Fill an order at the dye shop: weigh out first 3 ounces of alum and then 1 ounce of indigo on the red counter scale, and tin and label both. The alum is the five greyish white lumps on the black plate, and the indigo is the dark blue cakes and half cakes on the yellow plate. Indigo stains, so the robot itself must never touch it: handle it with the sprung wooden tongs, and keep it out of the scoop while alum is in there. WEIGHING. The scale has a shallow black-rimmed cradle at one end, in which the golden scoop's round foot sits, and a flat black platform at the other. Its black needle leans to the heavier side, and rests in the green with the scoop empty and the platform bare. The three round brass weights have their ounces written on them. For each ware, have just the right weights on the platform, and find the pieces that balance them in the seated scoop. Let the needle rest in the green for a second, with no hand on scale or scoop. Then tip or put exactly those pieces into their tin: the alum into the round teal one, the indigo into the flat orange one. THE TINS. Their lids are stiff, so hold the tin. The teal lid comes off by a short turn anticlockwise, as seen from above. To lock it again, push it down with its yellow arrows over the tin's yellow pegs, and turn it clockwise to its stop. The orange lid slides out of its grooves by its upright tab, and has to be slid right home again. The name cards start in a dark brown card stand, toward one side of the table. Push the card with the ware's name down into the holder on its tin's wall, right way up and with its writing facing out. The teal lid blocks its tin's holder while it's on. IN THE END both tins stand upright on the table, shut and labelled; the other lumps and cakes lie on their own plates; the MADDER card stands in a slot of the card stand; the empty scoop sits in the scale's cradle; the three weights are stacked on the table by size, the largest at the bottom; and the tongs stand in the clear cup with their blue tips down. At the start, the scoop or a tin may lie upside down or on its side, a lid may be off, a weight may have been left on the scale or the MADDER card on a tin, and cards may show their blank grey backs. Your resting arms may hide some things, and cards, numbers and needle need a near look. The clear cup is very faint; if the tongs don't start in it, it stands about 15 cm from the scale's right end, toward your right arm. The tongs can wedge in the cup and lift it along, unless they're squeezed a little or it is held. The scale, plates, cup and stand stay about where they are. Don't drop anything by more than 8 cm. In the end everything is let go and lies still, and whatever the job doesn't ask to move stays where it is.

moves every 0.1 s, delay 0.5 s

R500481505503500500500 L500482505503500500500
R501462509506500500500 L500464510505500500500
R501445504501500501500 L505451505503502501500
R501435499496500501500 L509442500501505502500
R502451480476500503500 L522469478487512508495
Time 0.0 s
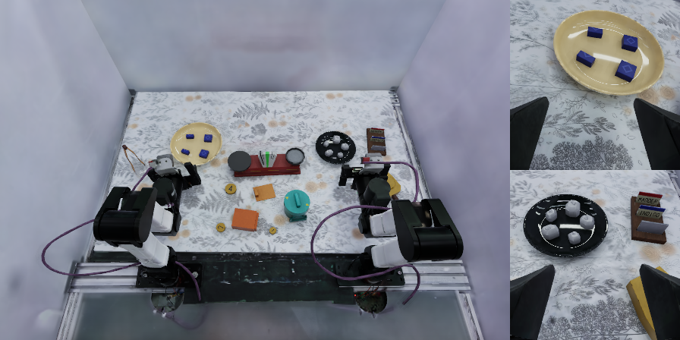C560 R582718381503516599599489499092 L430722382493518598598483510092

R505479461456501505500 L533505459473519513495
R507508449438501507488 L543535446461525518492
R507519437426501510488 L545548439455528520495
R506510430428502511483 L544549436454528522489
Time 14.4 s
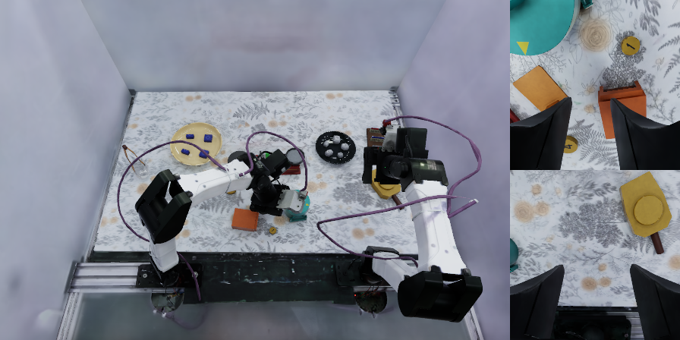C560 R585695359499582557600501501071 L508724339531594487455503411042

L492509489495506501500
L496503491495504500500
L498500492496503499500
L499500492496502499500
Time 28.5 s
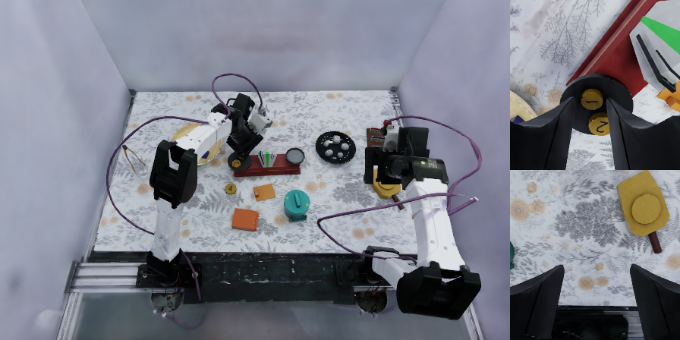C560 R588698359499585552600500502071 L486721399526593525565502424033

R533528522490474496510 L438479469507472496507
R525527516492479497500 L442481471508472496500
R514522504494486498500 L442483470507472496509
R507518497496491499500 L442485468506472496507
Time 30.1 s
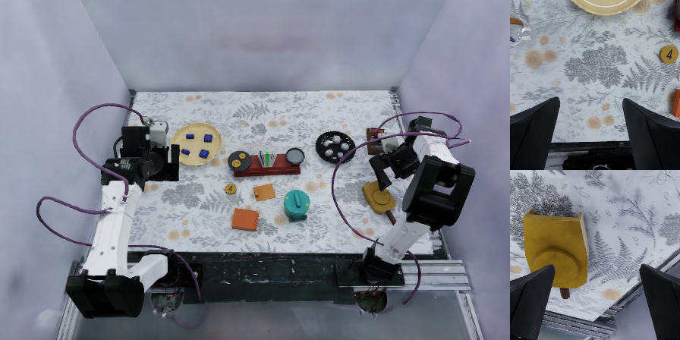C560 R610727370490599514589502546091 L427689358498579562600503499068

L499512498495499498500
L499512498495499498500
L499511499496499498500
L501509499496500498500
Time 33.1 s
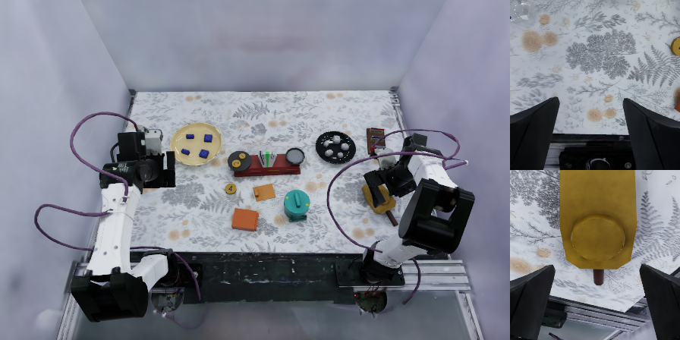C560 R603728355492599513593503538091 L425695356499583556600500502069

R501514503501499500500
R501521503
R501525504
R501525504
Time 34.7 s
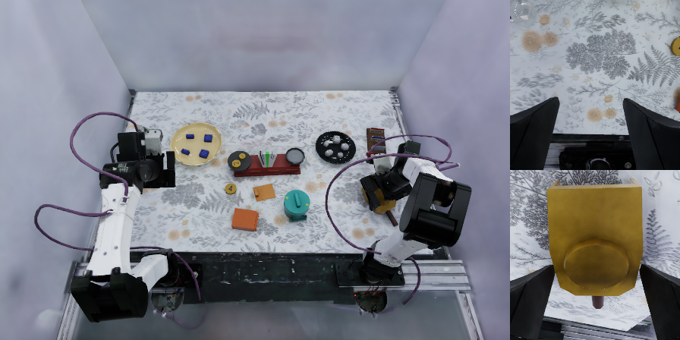C560 R603737355492599514593502537091 L425695356499583556600500502069

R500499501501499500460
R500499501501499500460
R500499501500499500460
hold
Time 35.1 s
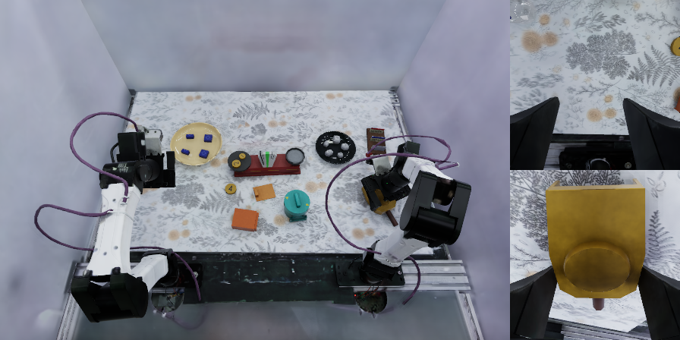C560 R603738355492599513593503537078 L425695356499583556600500502069

hold
hold
hold
R502485507503500499490 L509486503503499495500
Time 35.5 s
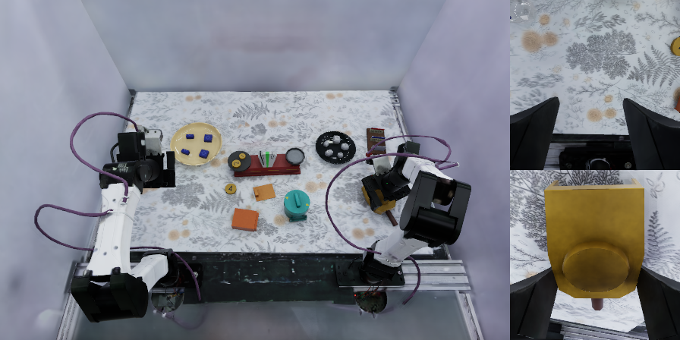C560 R603738355492599514593502538078 L425695356499583556600500502069

R505470513506501498490 L518472506507499489500
R490459518505501504490 L536457506509498477500
R473450520504502510490 L553446505511498466500
R450453518499503519490 L565443501510498458500
R432460512494505527490 L571445498508498454500
R423463509491506532490 L574453496505498451500
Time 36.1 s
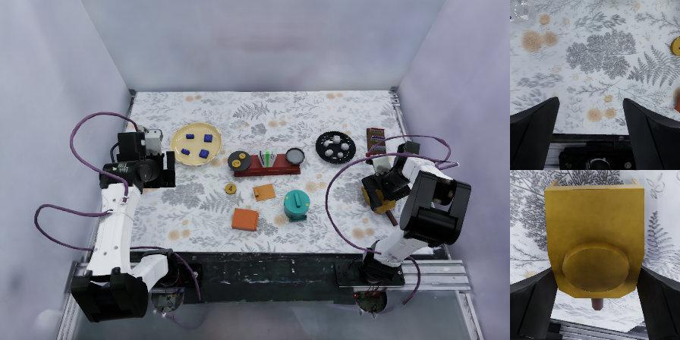C560 R603737356492599514592502538078 L426694356500583556600499503069

R420465508490508534490 L574458497503497450500
R420465508489509535490 L574457501504496448494
R419462509489509536490 L575457503505496447494
R420459512489509536490 L576458507507495444491
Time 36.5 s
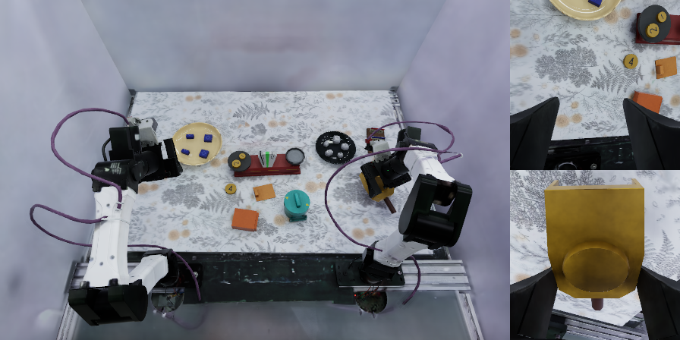C560 R594724364482597518591509541078 L438679358520572567595469505069

R420457514489508536490 L575457510509494442495
R420455514489508536490 L573463514510491441492
R420453515490508537490 L570467519510488441495
R421452516490508537490 L558484521510487446494
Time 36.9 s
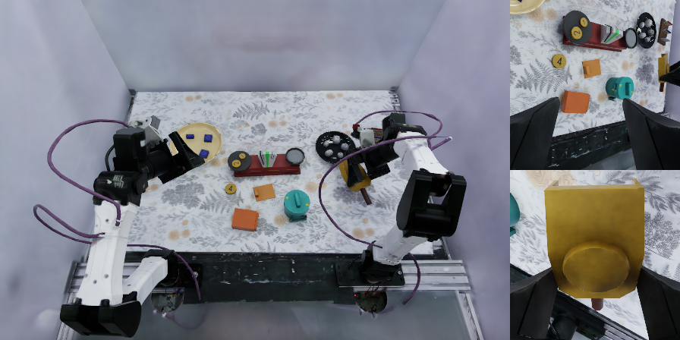C560 R573716368456589512585537538078 L458670356545554571573432506064

R422452520490508537490 L546498521511486450500
R423453521490507537490 L527513519512486459500
R424453521490507537490 L517526514511489467500
R426454521490506537490 L511522510512492472500
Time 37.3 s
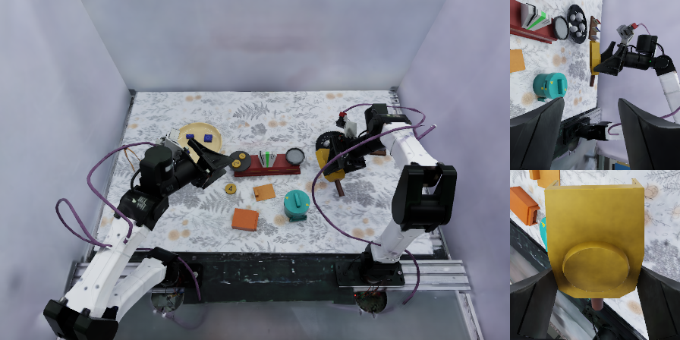C560 R551707370433574506572563529078 L482670354564527572534406505055

R429455520490505537490 L508515509513494476500
R437455521492505534490 L506499509513495480500
R445456522495504531490 L504483508513497482500
R459466518497503525490 L501467504513498484500
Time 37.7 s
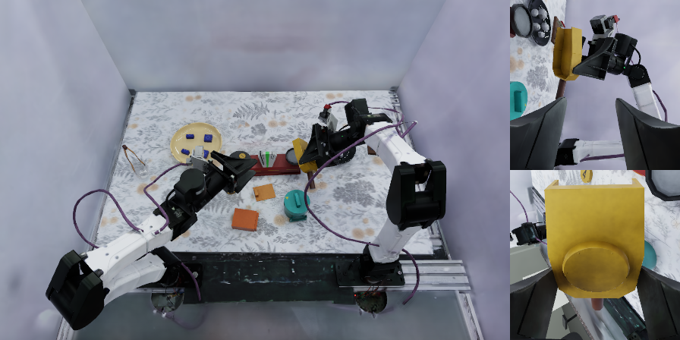C560 R529697375415552506552583520078 L495683359562510578508401507053

R471475512499501519490 L500464500512499487500
R485480507500501513490 L500473497508500491500
R495483504501500509490 L501483498505500494500
R499486501502500506490 L501488498503500495500
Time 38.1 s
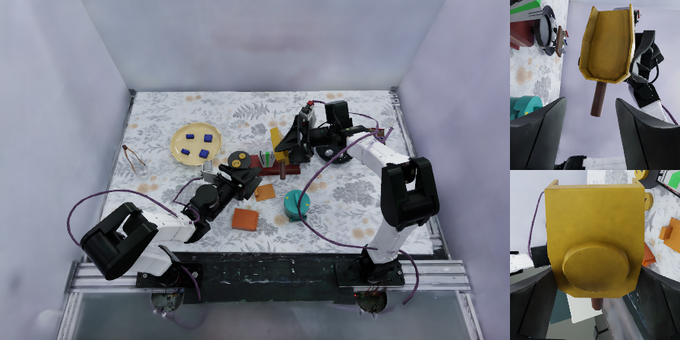C560 R510691379404528508529595508078 L497697363558504582499400505053

R499491500502499504490 L501489498503500496500
R500494499501499503490 L501492498502500497500
R500496499 L501495499
R500497499 L502498499
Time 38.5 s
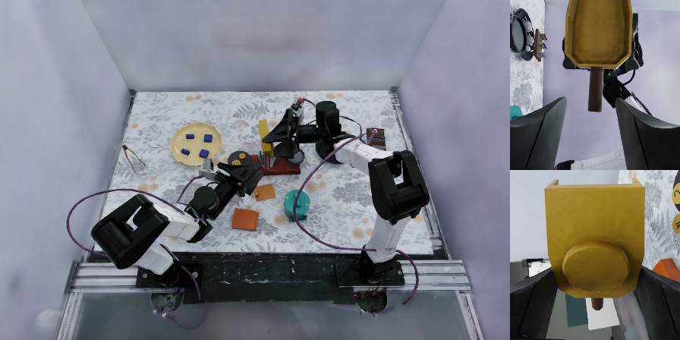C560 R503687382402516509516599505078 L497691364557493582491400498053

hold
hold
hold
hold
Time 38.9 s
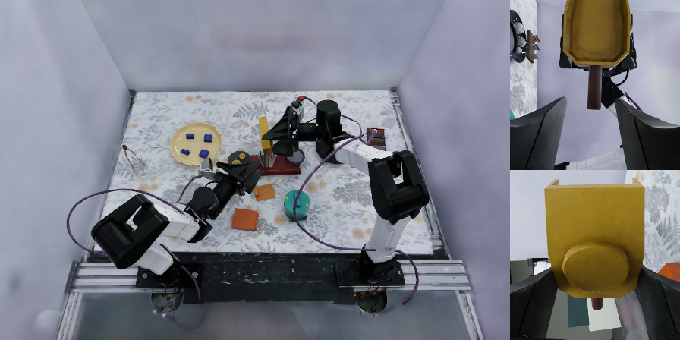C560 R503685382401513509514599506078 L497689364556489582488401495053

R501502501
hold
hold
hold
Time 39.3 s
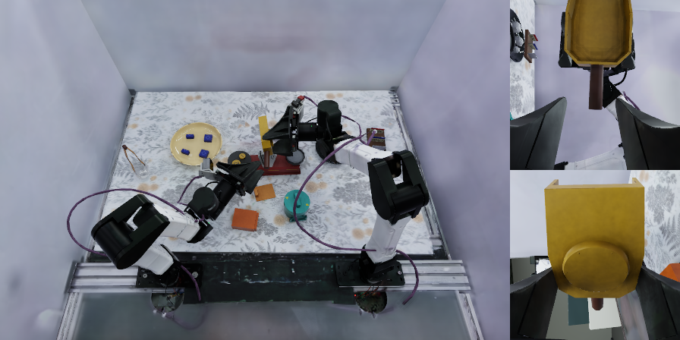C560 R503684382401512508512599507078 L497688363556489582487401495053

L504493501502499499500
L508486501503498498500
L509486506503498498500
L507492511502497499500
L505499514
L505503515500498502500
L505500514
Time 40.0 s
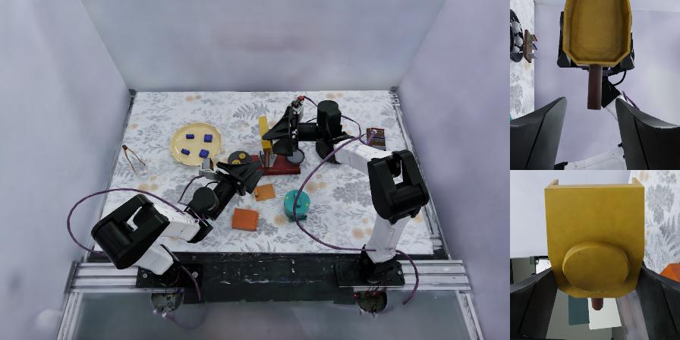C560 R503684382401512508512599507078 L498687363556487582486401494053

L505498515
L503504514499498503500
L502510512498499504500
L500511508498499504500
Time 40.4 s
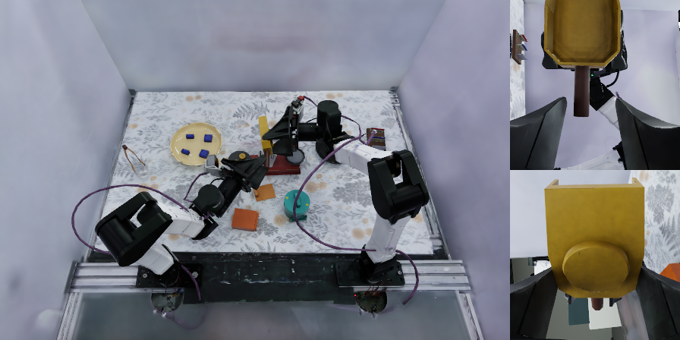C560 R503684382401512508512599507078 L502685365556485582484401493053

L499511506498499504500
L499508505499499503500
L498506504499499503500
L498506504
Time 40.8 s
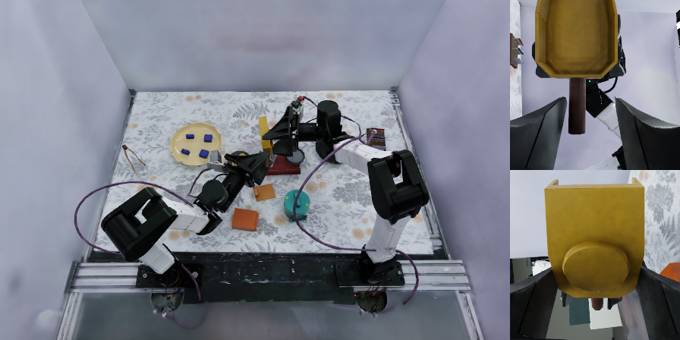C560 R503685382401512508513599506078 L504683368555484582483402492053

L498505504
L498504504500499502460
L499503503500500502460
L500502501500500502460
